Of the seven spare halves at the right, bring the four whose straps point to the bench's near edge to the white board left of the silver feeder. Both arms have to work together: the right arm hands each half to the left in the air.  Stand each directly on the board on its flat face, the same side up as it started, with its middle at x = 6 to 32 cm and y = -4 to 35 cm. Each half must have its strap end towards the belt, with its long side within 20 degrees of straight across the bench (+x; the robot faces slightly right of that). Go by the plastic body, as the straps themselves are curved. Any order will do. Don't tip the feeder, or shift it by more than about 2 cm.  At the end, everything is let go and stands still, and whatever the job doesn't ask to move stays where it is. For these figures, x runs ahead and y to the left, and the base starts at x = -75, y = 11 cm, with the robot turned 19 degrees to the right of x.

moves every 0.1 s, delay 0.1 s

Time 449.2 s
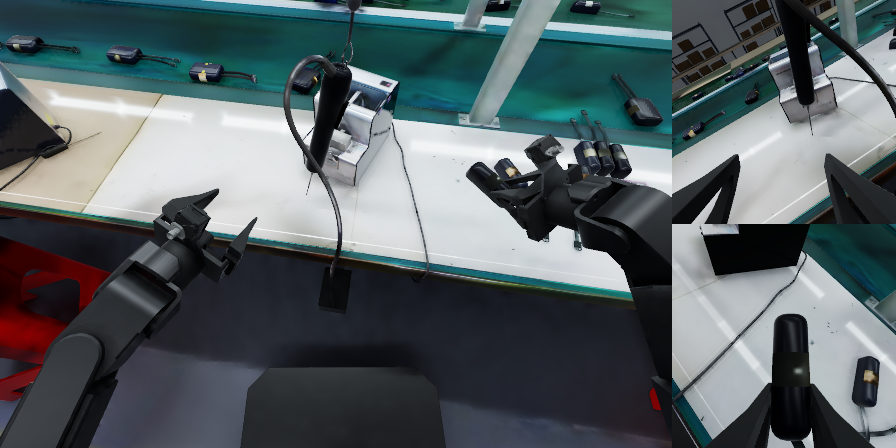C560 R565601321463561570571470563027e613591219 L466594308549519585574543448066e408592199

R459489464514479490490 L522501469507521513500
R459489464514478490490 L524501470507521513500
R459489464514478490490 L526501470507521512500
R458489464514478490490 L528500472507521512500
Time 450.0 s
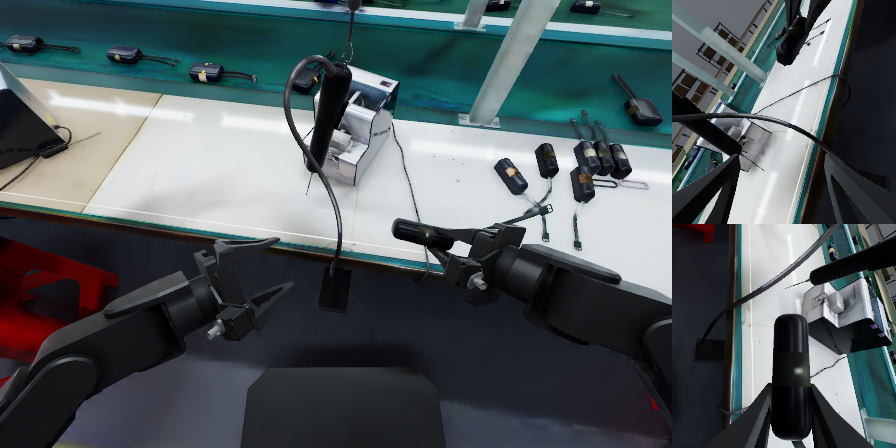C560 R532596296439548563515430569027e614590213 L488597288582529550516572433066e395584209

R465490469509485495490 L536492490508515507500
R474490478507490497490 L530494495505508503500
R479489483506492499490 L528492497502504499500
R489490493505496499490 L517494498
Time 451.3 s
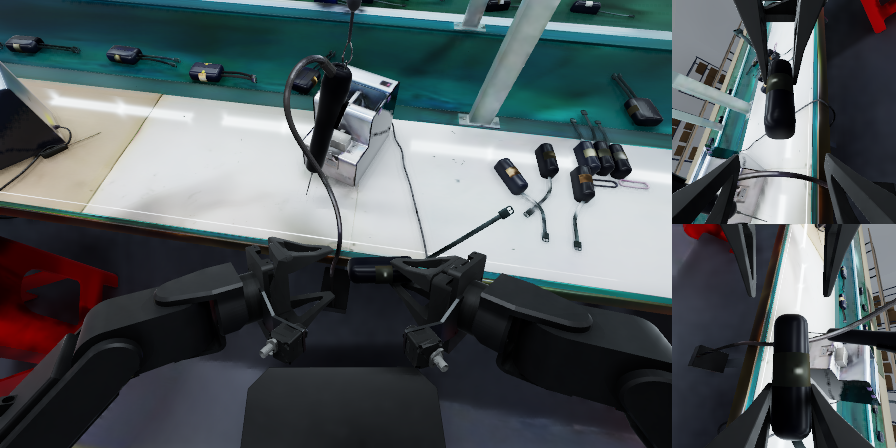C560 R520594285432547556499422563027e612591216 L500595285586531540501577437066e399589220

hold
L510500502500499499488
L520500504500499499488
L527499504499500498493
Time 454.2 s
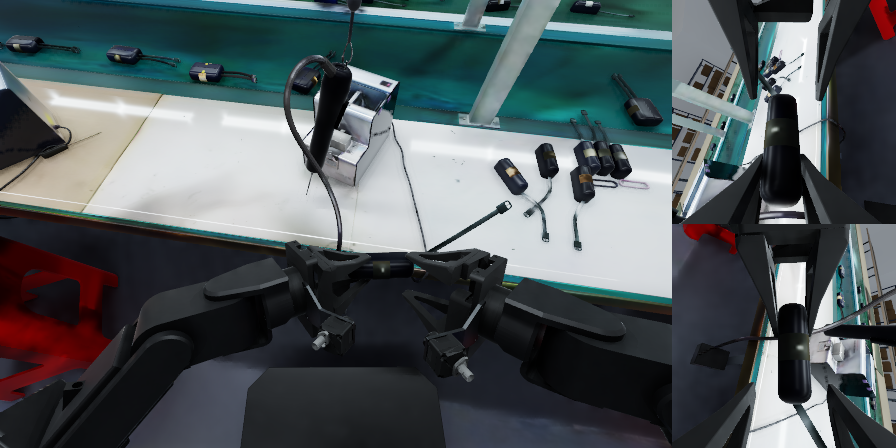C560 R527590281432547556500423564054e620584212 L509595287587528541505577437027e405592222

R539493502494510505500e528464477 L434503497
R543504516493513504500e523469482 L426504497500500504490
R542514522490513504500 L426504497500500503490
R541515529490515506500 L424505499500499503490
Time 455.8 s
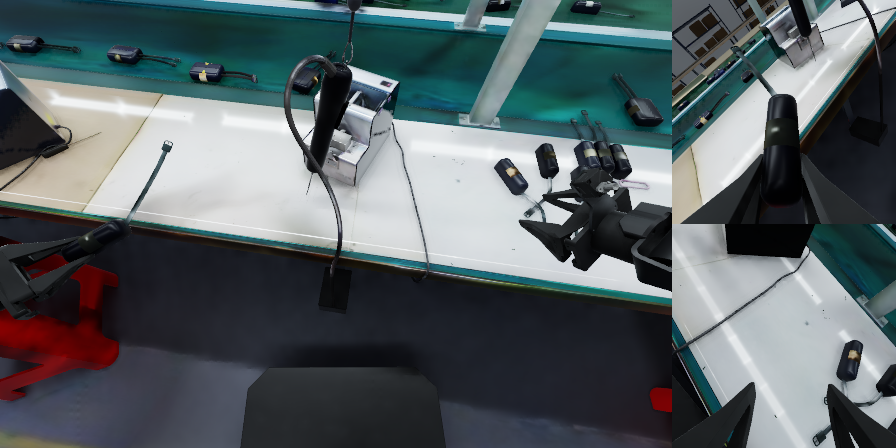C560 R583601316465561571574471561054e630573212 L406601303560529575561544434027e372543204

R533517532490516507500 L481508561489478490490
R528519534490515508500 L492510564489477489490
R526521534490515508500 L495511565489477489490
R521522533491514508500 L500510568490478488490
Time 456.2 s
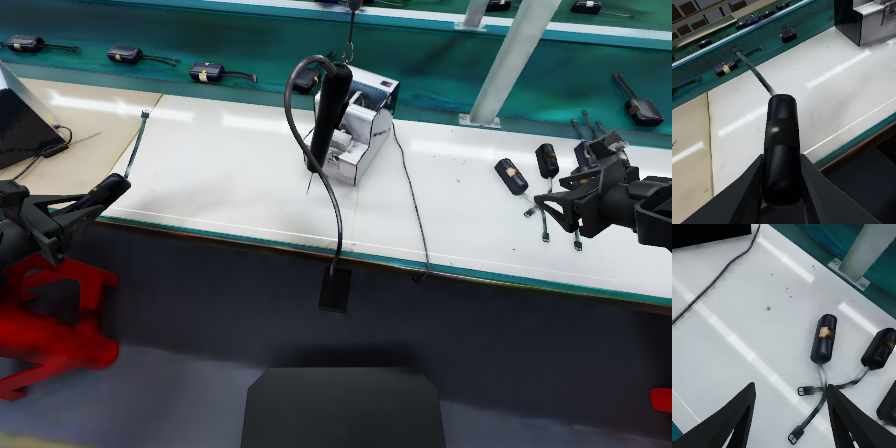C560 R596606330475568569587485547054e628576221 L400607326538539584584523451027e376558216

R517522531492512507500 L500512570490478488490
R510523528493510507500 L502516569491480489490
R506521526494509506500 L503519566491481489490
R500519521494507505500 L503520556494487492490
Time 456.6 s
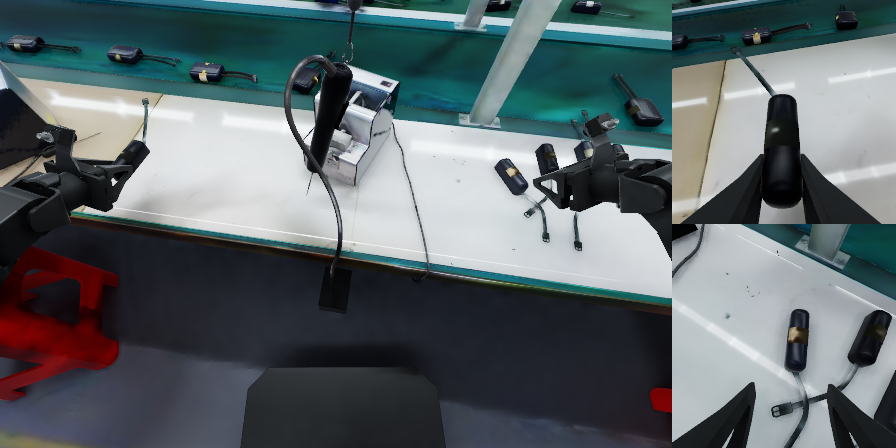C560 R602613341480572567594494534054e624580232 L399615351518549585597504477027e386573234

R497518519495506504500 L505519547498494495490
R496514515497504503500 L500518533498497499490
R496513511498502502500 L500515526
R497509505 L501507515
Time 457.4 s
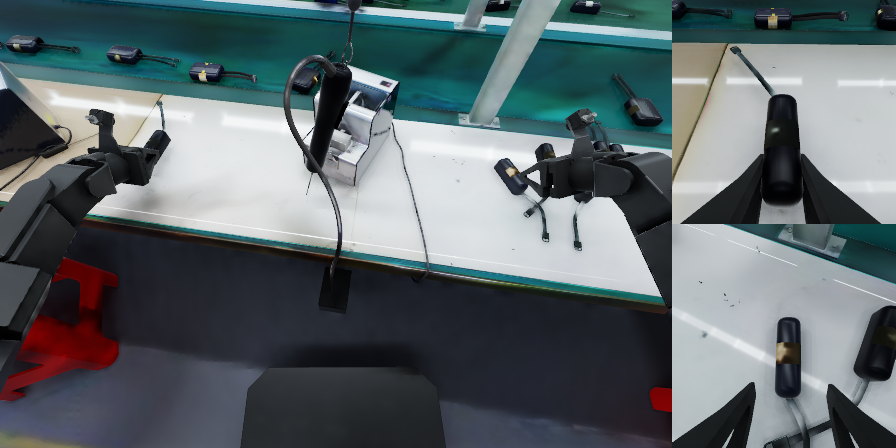C560 R601618347481574564596500528054e620583239 L400624365515551585599498484027e394578250

R497502501 L501494505
R497501501 L501496503
L500498501
L500499501
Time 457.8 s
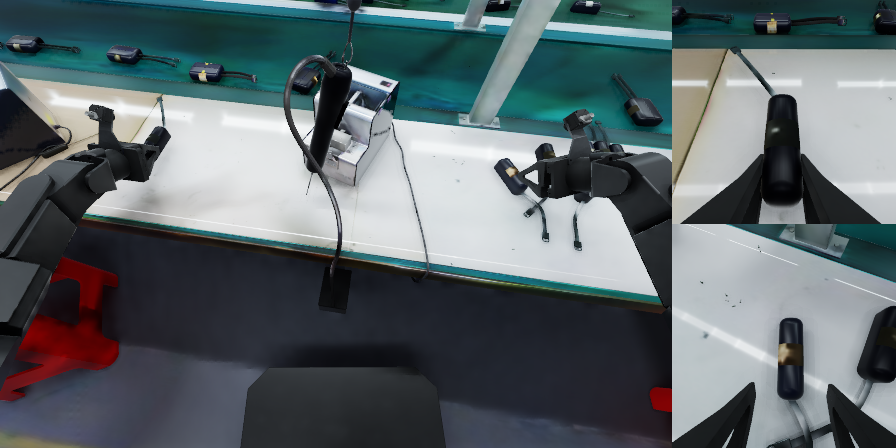C560 R601619348481574564596500528054e620583240 L401622367515550585599499484027e395578251

hold
R498509504 L500506501
R497519508 L501514501
R496526508 L501520501500500500490
R498527507 L502522501
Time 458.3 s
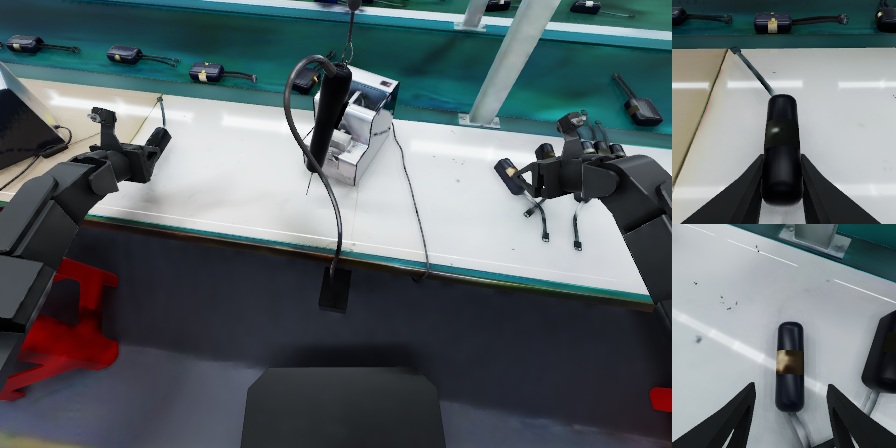C560 R600624351481574565596500528054e618584242 L401626367515549586599500483027e395578252

R500521505 L500518500
R500516504 L499513500
R500508502 L500507500
R500503500 L501503500
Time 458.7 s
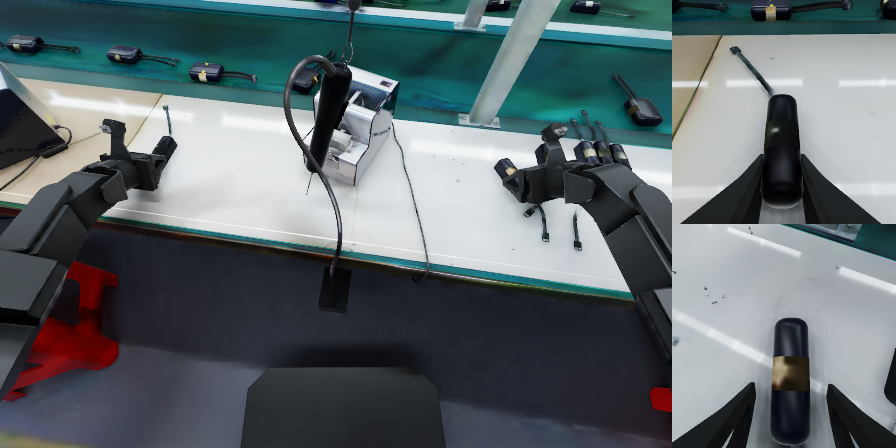C560 R599631352481574564596500528054e616585244 L400631367515549586599500483027e397579254

L502502500
L502502500
R501499500500500500461 L502502500500500500540
R501499500500500500461 L502501500499500500540
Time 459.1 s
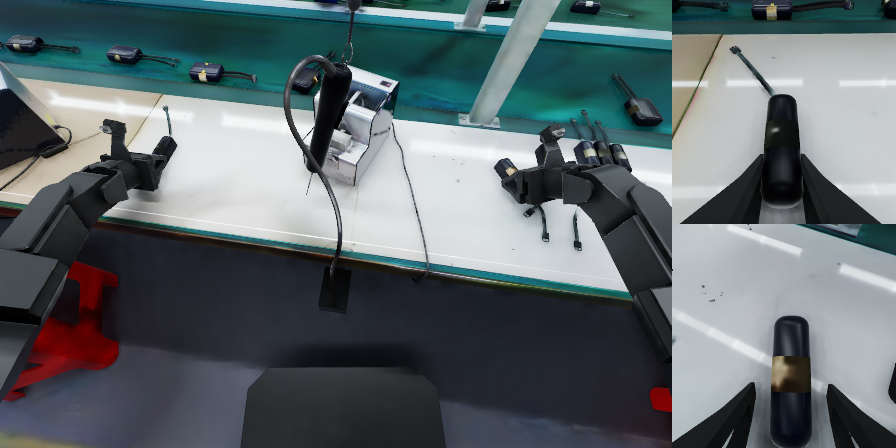C560 R599631352481574564596500528040e616585245 L400631368515549586599500483036e397579255

R501499500500500500474 L502501499499500500531
R501499500500500500488 L501500500500500500511
R501499500500500500488
R501499500500500500488
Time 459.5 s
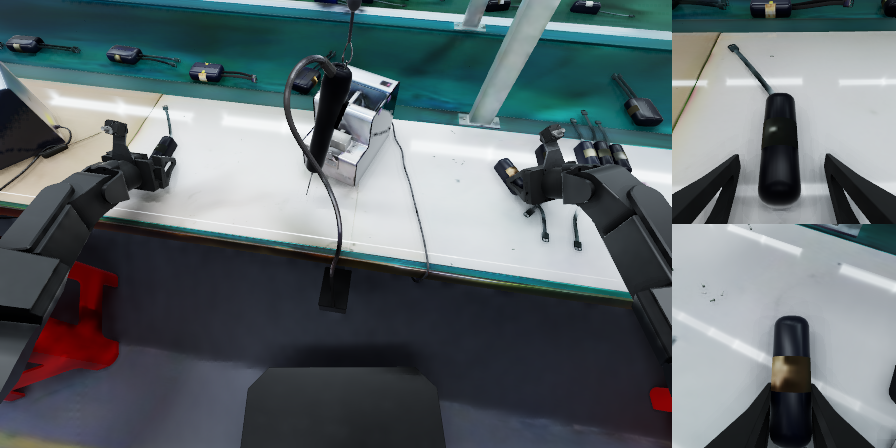C560 R599631352481574564596500528027e616585245 L401631368515550586599500483066e397579254

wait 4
R500491500 L499487495
R500483500 L498474489
R499469500 L497452480504504501500
R500457501 L488445468505505504500
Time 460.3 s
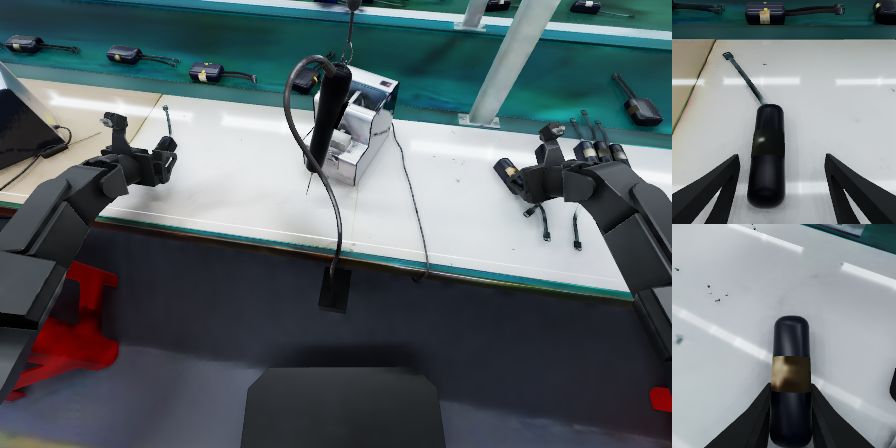C560 R599628352481576562596501528027e617584244 L403623365517550585598499481066e394578248

R495446497506496498490 L493451452507509507500
R487442492509491496490 L506459442510514508500
R474449481511487494490 L515476432509517509500
R466462470511484493490 L515482430508516509500
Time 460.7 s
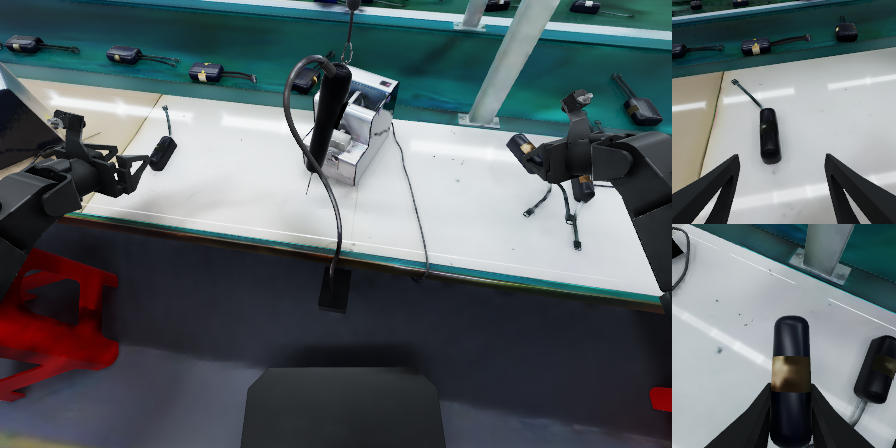C560 R595607350479571567593494536027e620582241 L404609345527541587594510467066e384572229

R457478462510482492490 L516482431508517510500
R457485461511482491490 L517481431509518511500
R455490460512481491490 L521482433509518511500
R455493460511481491490 L525483434509519510500
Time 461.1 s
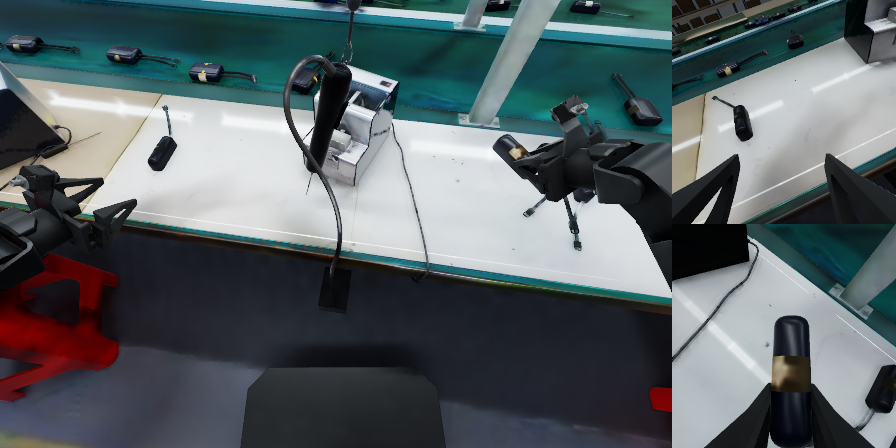C560 R580601337470563572580476555027e623581231 L410603319541534584581528449066e378560208

R456495460510481492490 L536483439509520509500
R456493462511481492490 L542484444509519510500
R458494461511481492490 L553484453510519509500
R456494460511480492490 L559485458510519508500
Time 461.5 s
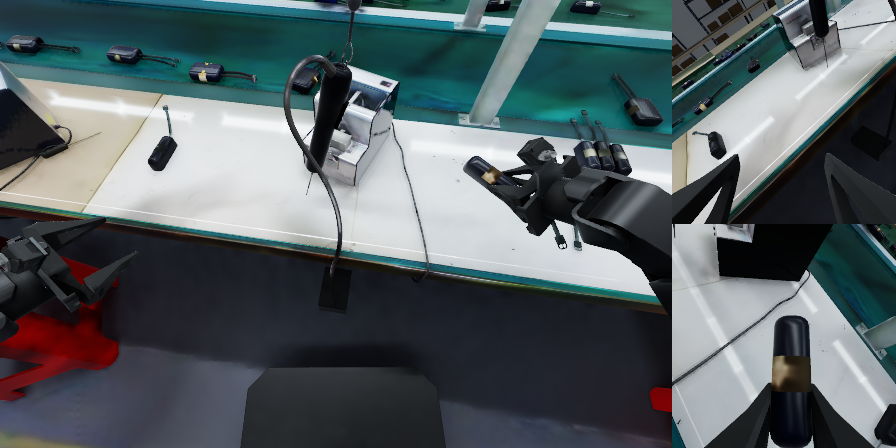C560 R563599324459556572561458567027e624581224 L426599297558531575560547435066e377552195

R457495460510481492490 L566487467510519506500
R456494460510481492490 L570490472509519506500
R456493459510481492490 L574493480509519506500
R455493458510481493490 L575488490511519505500
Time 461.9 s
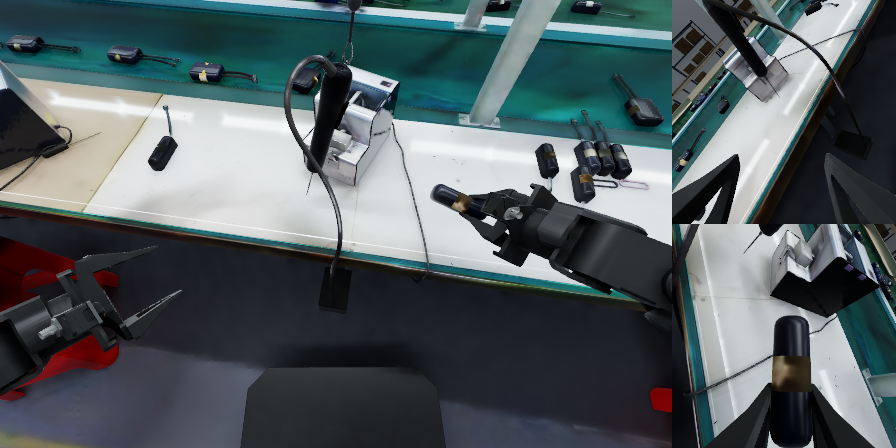C560 R548598310448551569536440572027e624581221 L450598286571531563535561429066e379557195

R454492458510481494490 L574488496511518505500
R454493458509482495490 L574490497510517505500
R456492461508484496490 L570491499509516504500
R459492464507486497490 L566490500508514503500
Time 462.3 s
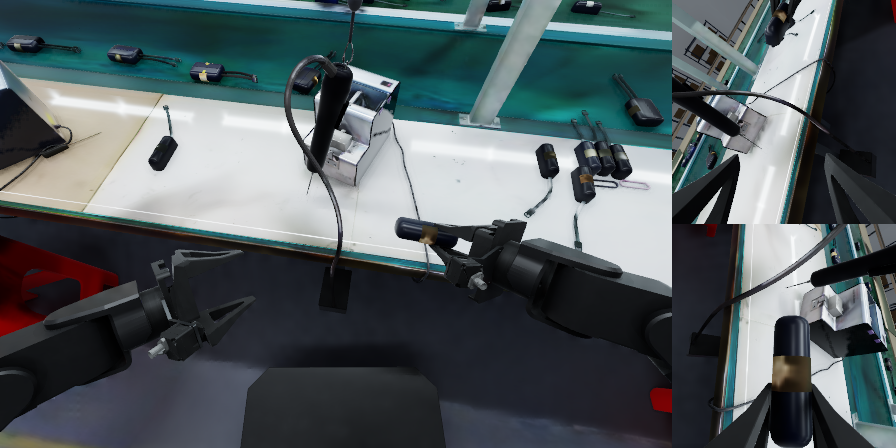C560 R533596297439549562512428568027e623582221 L478597285581532548512572432066e386572207

R466492470506489498490 L554492501507511502500
R471492474504491499490 L547492500506509501500
R478493480504493499490 L533496499503505501500
R482492484504494500490 L527494500
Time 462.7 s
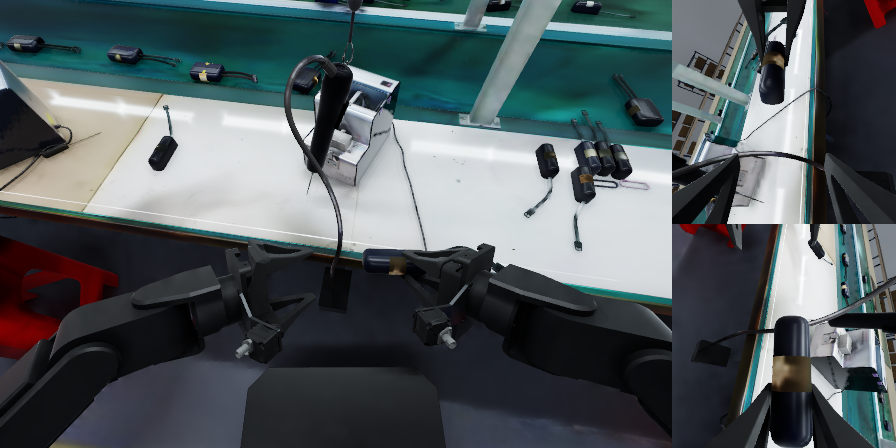C560 R523596287434548557500424565027e620585222 L497596285586532541501577436066e395585218

R489493491502497501490 L513496499
R494493496 L505496500
R496494498 L499498501
R497495498
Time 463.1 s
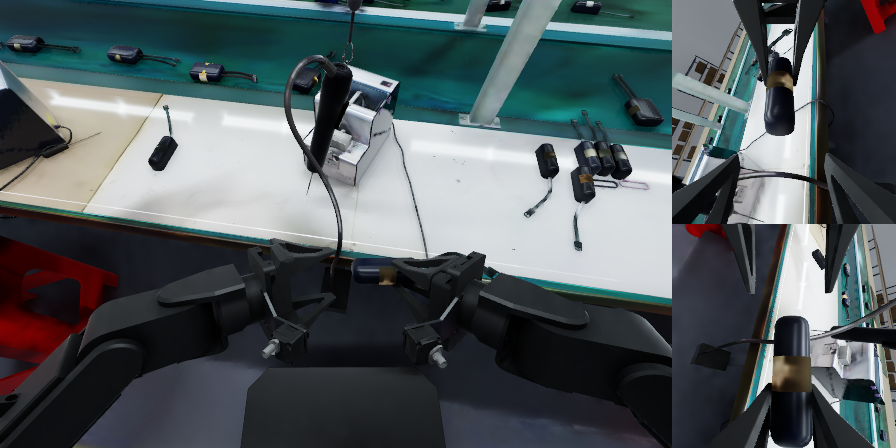C560 R521595286433548556498423564027e618587222 L500596285586532540502577436066e398588220

R497495498 L499498500
R497495498 L499498500
R497496498 L499498500
R498497499
hold
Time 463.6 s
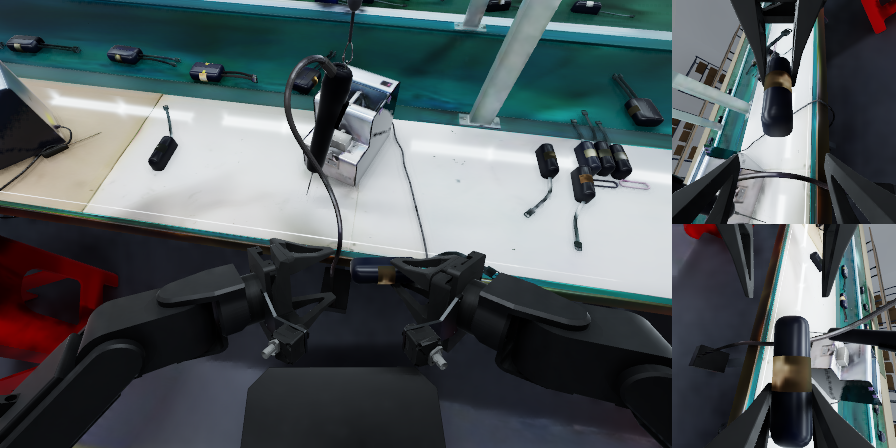C560 R520594285432547556499422563027e618587222 L501595285586531540502577437066e398588220

hold
hold
hold
L509500502500500500488
L519499505500500500488
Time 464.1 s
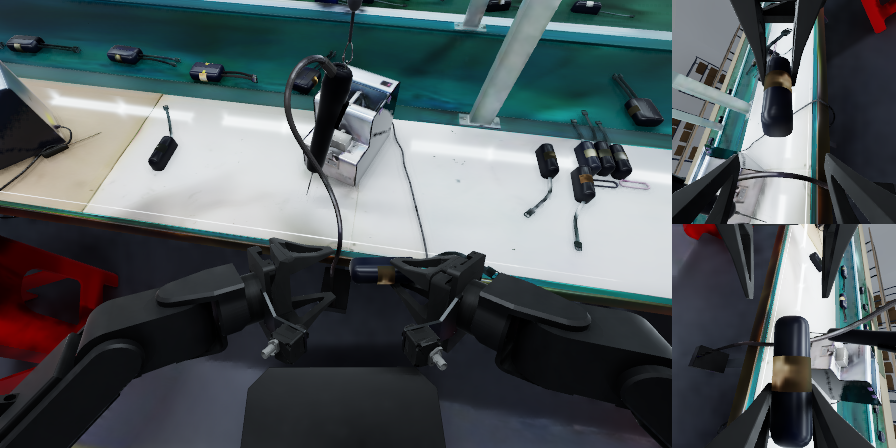C560 R520594285432547556499422563027e618587222 L500596285585533541500577437062e400589222

L529496504500500498493
L531496503
L525500500
L519501501
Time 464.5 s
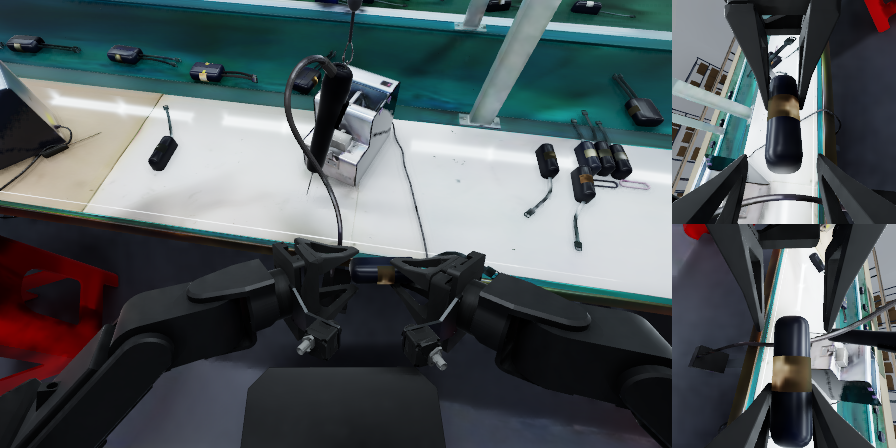C560 R520594285432547556499422563027e618587222 L510594286586531541501579438054e406594225

L510503502
L505502501
L502503501498500500460
L502503501498500500460
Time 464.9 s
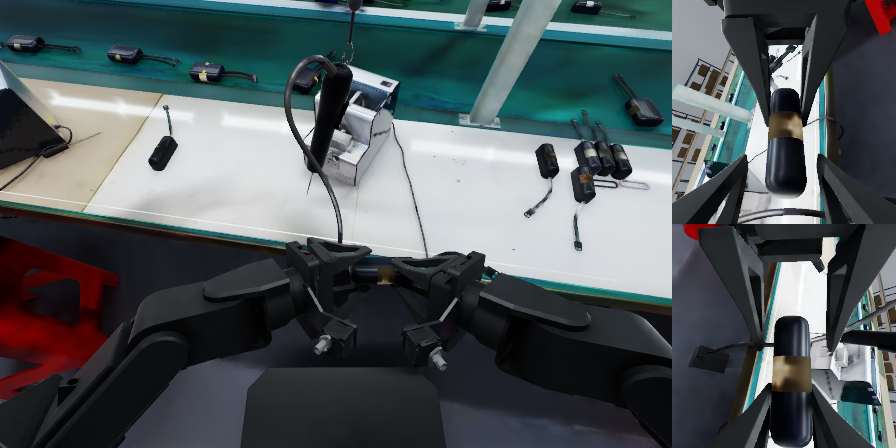C560 R520594285432547556499422563027e618587222 L512594286586531540501578438040e409596227

L502501502499500499474
L502501502499500499488
L502502502499499500488
L502501501499499500488
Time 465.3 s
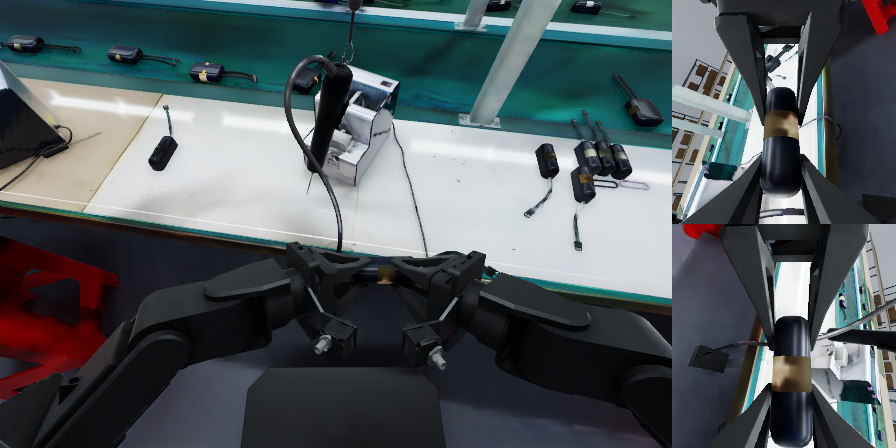C560 R520594286432547557499422563027e618587222 L512594286586532540501578437027e409596227

hold
hold
R500500499500499500528
R500500499500499500528
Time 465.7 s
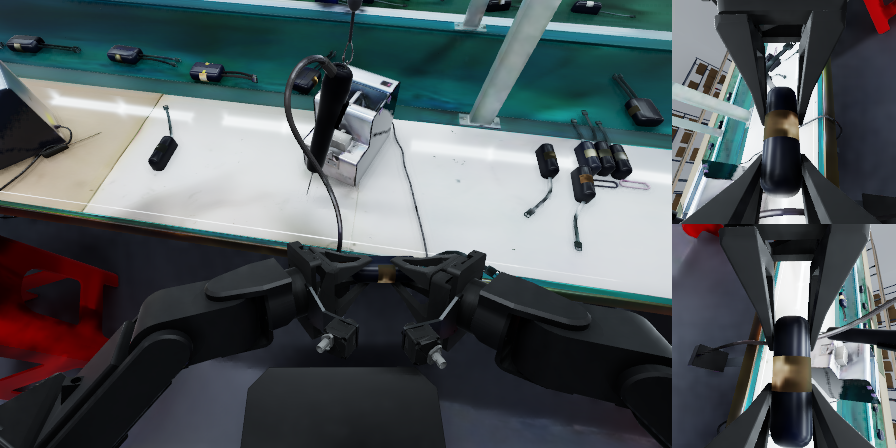C560 R520594285432547556499422563033e618587222 L513595286586532541501578437027e409596227

R501501500500500500521
L500498499
R502502500 L500498499
R502502500 L500498499
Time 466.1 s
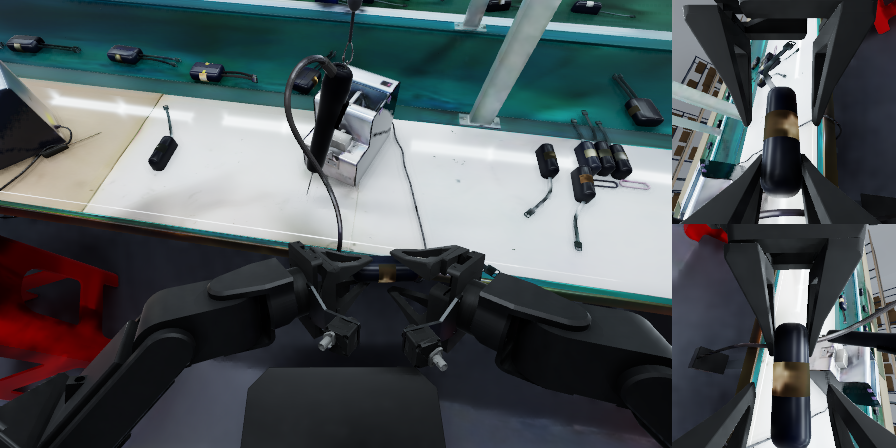C560 R519594285431546556499422563054e620585221 L513595286586532541501577437027e409596227

R501502500
R510495494
R518489487
R535485483498505501500 L485500498
R545483485496510504500 L470501496
R555495500494516506500e536446463 L445505495
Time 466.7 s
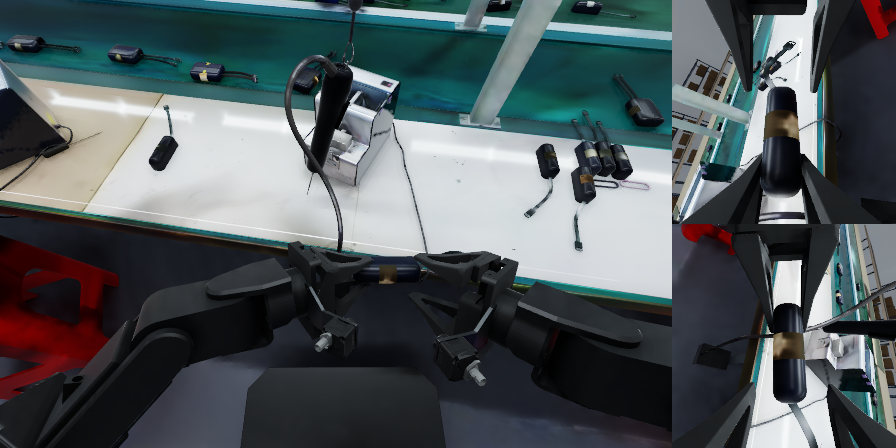C560 R531589281434545560507424565054e627576214 L509594287587530540502578437027e404592224

R558505516493519507500e527453472 L433507490
R560516525491521507500 L426508488498498503490
R561519529491523507500 L425507489498497502490
R559517527490523507500 L424509494494489499490
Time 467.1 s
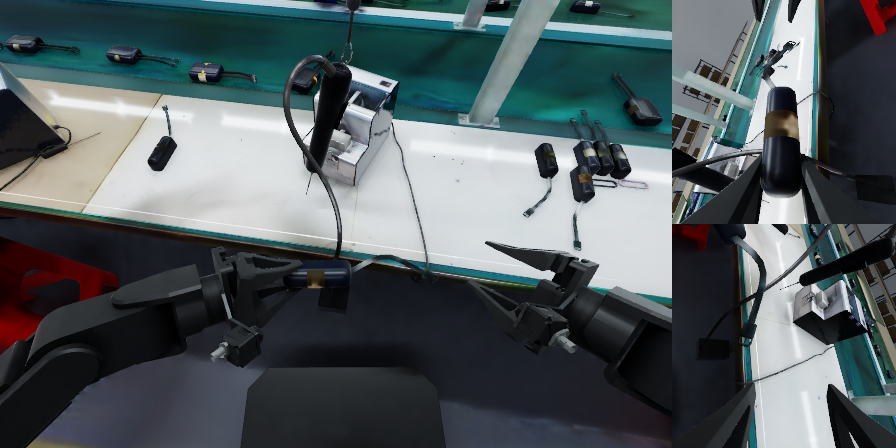C560 R552590289445543572535434566054e636562204 L484593283587527540504578438027e386573213

R558515527491523508500 L423513498488482496490
R557514526492523507500 L423516504486479494490
R556515525491523508500 L423515511486478494490
R554513524491523509500 L427515523486477494490
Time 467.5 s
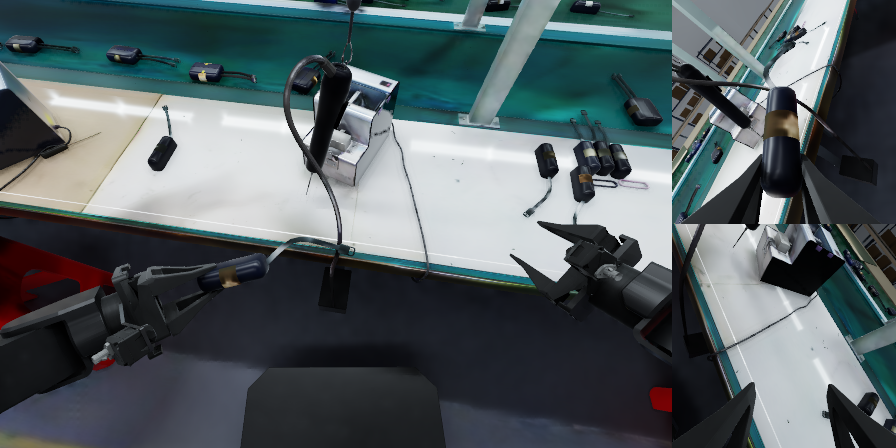C560 R572594299462547580563449559054e636559199 L456595285577525558533564430027e377556200

R554513524492524509500 L432516530486477494490
R553512525492523509500 L441516541487477493490
R553510528493523509500 L447515547487477493490
R554509530493524509500 L459510559489477492490
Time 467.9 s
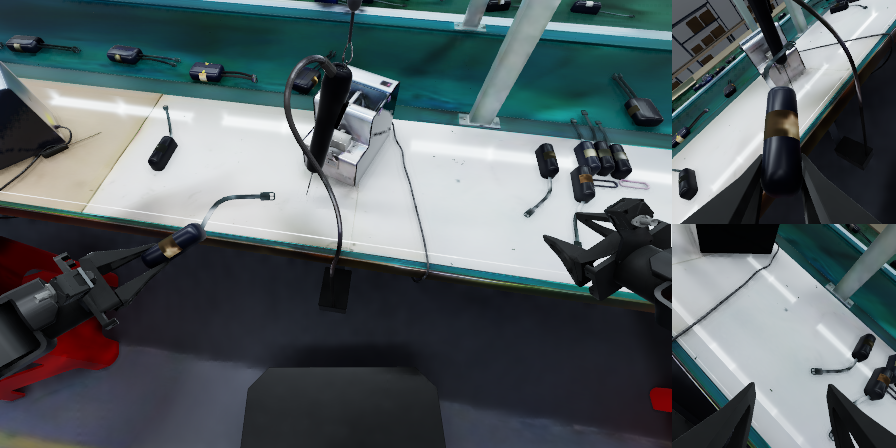C560 R591599308481554582584466542054e635562200 L434601299559531574562542433027e377555200

R552511529493524510500 L470510562489477491490
R552513530493523510500 L479514563489477490490
R553514531493523510500 L482515564489477489490
R553517535493524509500 L484517567489477489490
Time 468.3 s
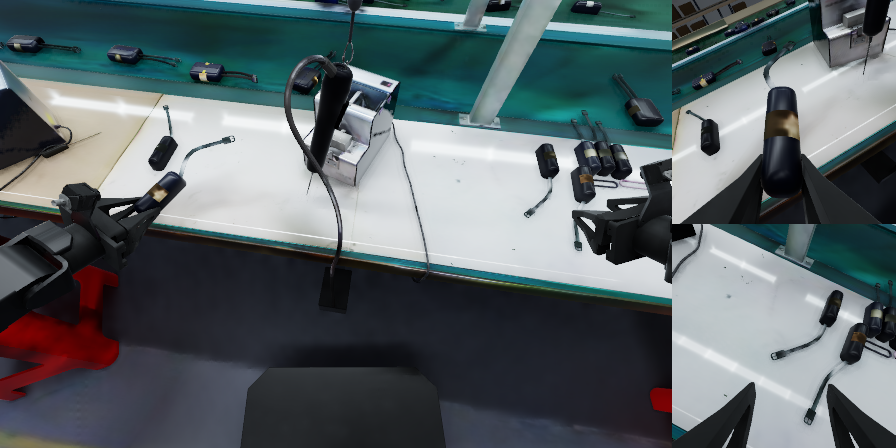C560 R611604319499561579597481516054e632569207 L424605324537539584585521453027e383569213

R550520536493524510500e487526536 L485519568489478489490
R542523536493521511500 L489522565490480490490
R537525534493519510500 L490526561490482491490
R529525530494515508500 L495528549493488494490
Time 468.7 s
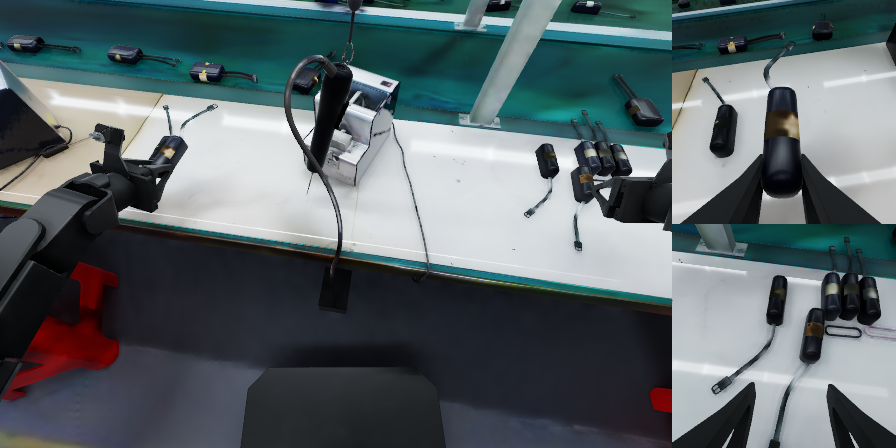C560 R628610333513569571599494488054e628576220 L419613350519547586597504477027e393582231

R521523528495513507500 L497527541496493497490
R513522520496509505500 L497526527497497500490
R507518517497506503500 L497522521497498500490
R505512507498503502500 L498514510
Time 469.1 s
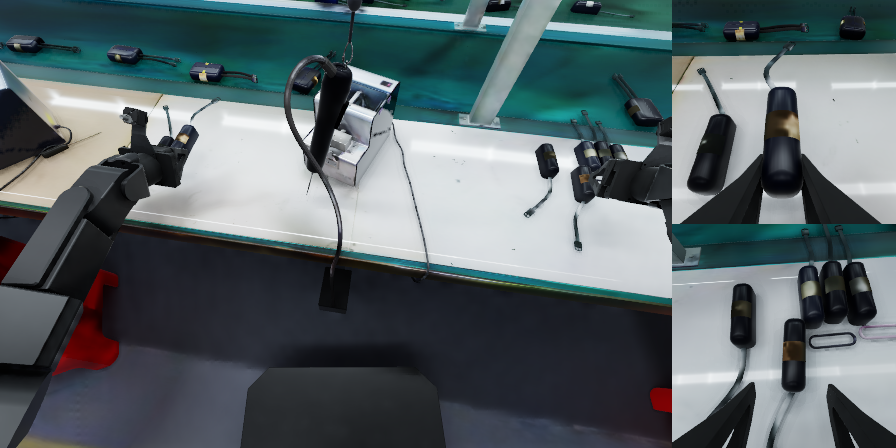C560 R634617342517573566597499476054e625579231 L419621363515549586599500483027e400586244

R502505504 L499506504
R501502500 L500502500
hold
hold
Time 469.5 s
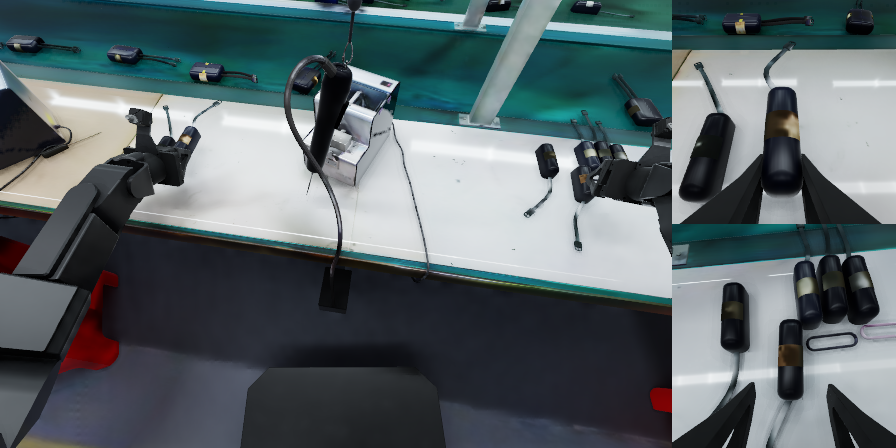C560 R635618342517574565597500475054e624580234 L419622364515550585599499484027e401586247

R501510504 L500509499
R502520508 L501517498
R502528509 L501524496500500500490
R502530508 L501525496
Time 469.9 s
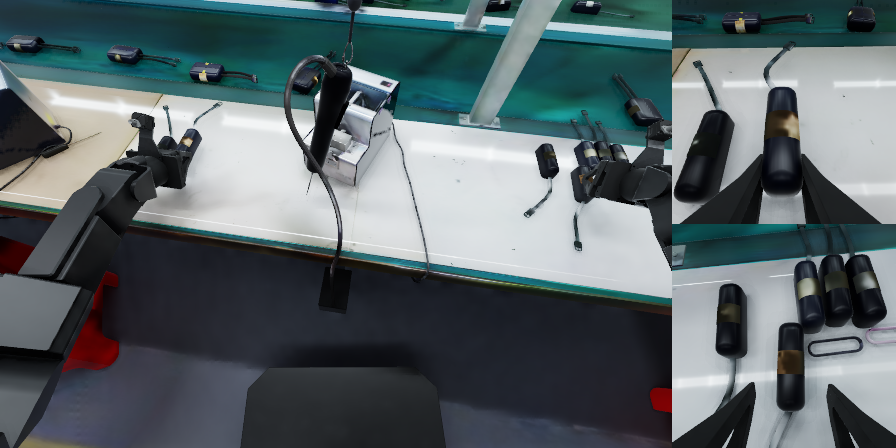C560 R635624345517573566597501475054e623581236 L419625364515548586599500483027e402587247

R503524506 L500523495
R502518504 L500520494
R502509502 L501512496
R500504501 L501508496
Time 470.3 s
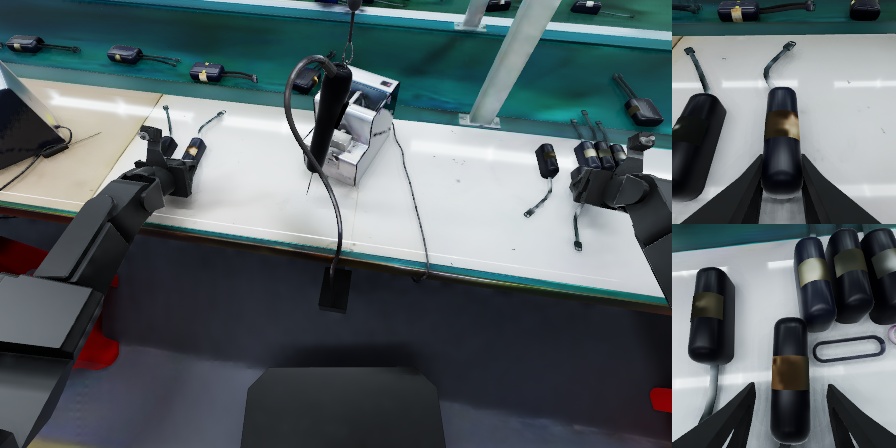C560 R636631347517574565597501474054e621582239 L419631363514549586599500483027e403588247

L500505497
R499500502 L500504497
R499499502500500499461 L500504497499501500540
R499500501500500499461 L500504497499501500540
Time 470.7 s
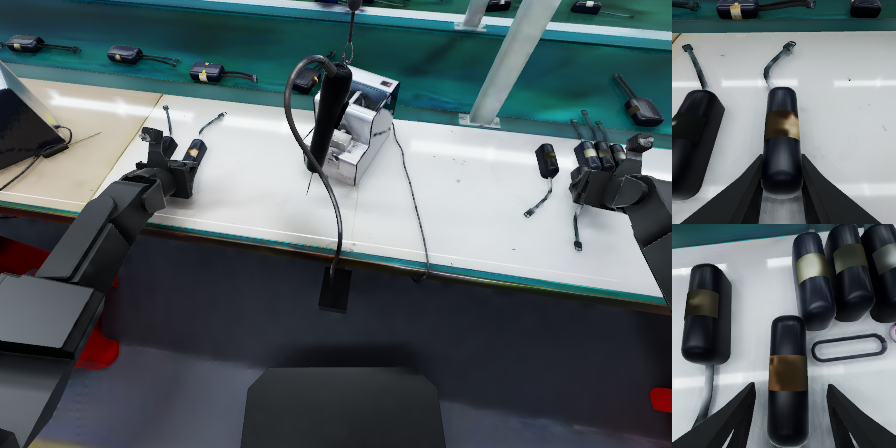C560 R636631347517574565597500474040e621582239 L419631363515549586598500483035e403588247

R498500501500500500474 L499504497499500500531
R498500501500500500488 L498503498499500500511
R498500501500500500488
R499500500500500500488
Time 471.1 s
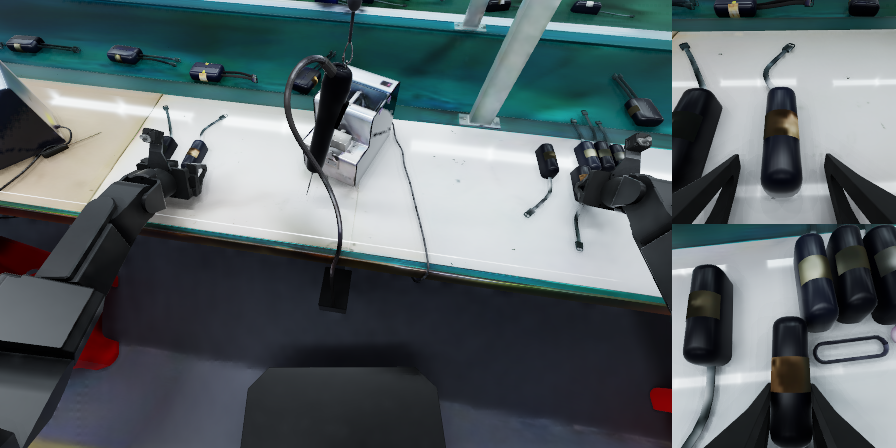C560 R636631347517574565597500474027e621582239 L419632363515549586598500483066e403588247

hold
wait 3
R499488500 L499488495
R497476500 L498476490
R492454501502498499490 L496456482503502502500
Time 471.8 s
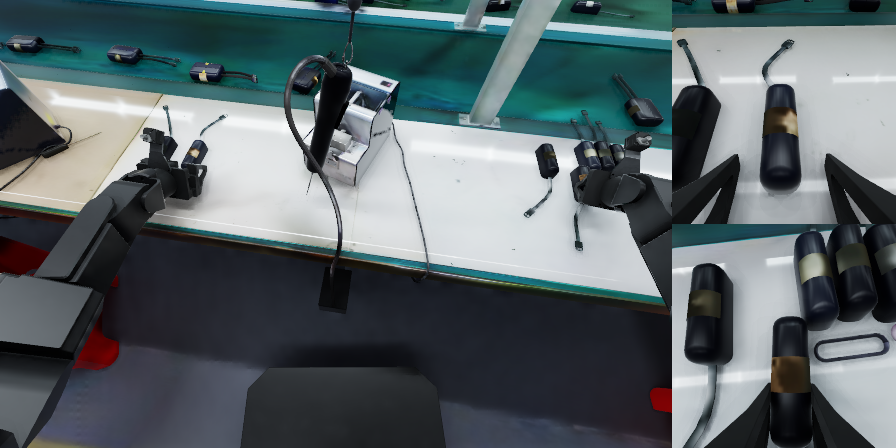C560 R634629347517575563596500474027e622581239 L420630362516551584598499482067e401587245

R490437501503496498490 L494444475506505503500
R478432492508487493490 L500444462510511505500
R462437485511480490490 L507452451511515508500
R445462471509475489490 L515469439510517509500
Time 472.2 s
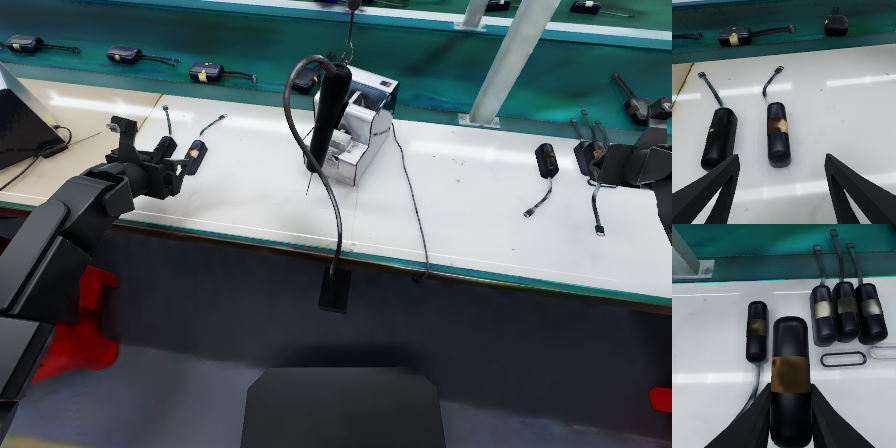C560 R626608344513570570599494487027e625578233 L419613348523545586595508470067e393582231

R438475468510474488490 L519476437511518509500
R439484465510474487490e505495463 L520478436512519510500
R439489465509474488490e505494468 L519478436512520510500
R441490466509475489490 L522478438511520510500
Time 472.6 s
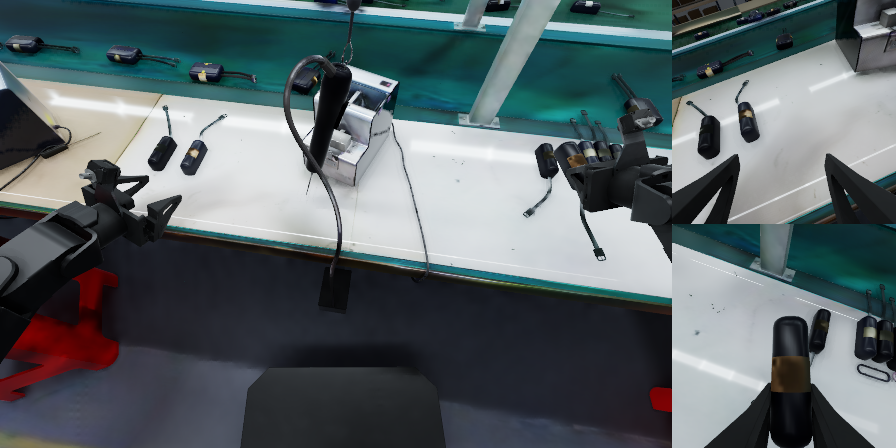C560 R602602332497559581595477520027e629576220 L427606323541535584582525449067e384572212

R443490467509474489490 L526479440511520511500
R443491466508474489490 L536479444512521510500
R444492466508475488490 L543480447512522510500
R442492466509474489490 L551481456512522509500
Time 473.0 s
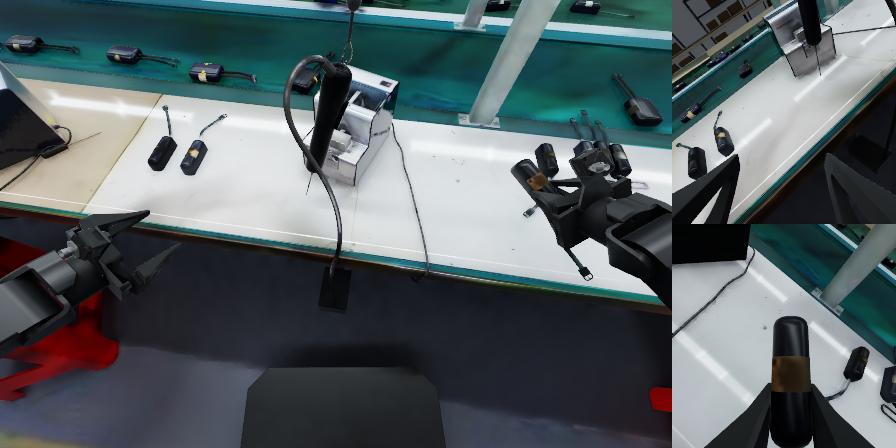C560 R580599320478550584578457546027e631573214 L439602301559531575560546434067e380562200

R442493466508474489490 L557482461512521508500
R444493465508474488490 L564484469512521507500
R442492465508474489490 L569487471510521506500
R440492463508474490490 L572486482511520505500
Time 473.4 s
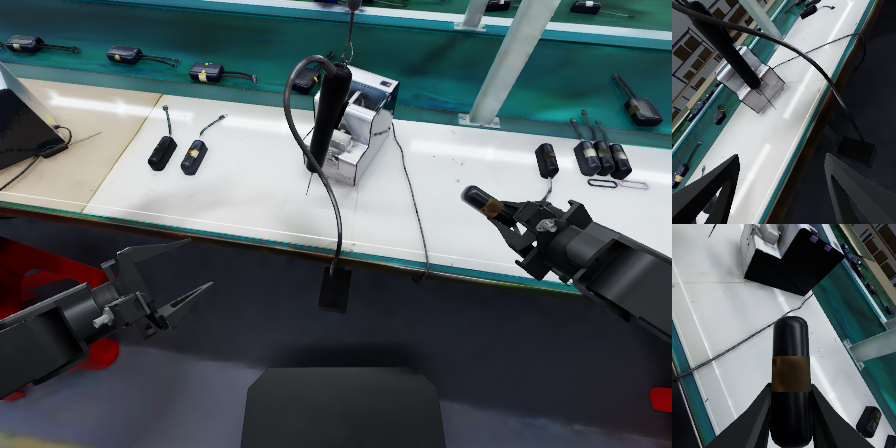C560 R558598308457546578548439563027e631572215 L460601287573533559530562428067e381563201

R438490464509474490490 L572481492513519505500
R440487467509476491490 L567483497512517504500
R439486468508477493490 L563485497510515502500
R448488472507481495490 L553487501508511501500
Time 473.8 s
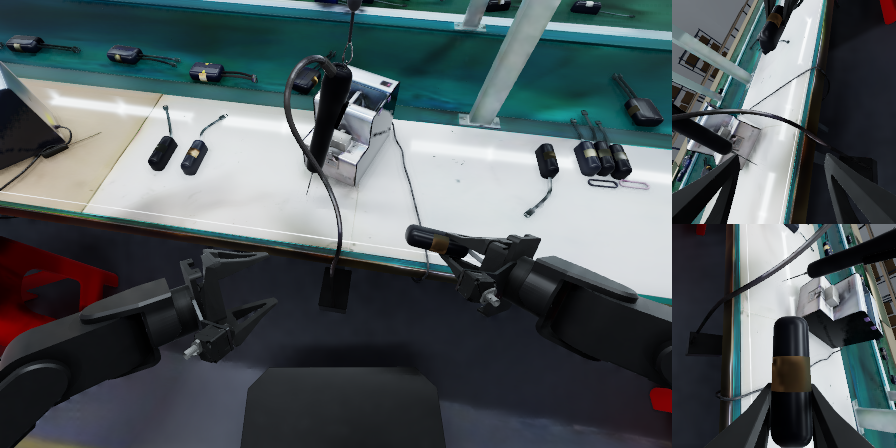C560 R535597294440547564515427567027e629576220 L485599284582534545507574433067e387576211

R456488477506485496490e481521518 L546487501507509500500
R468491482504490497490 L534489501505505500500
R473489487504492499490 L527489501503502498500
R487493493503496499490 L516490501503501498500
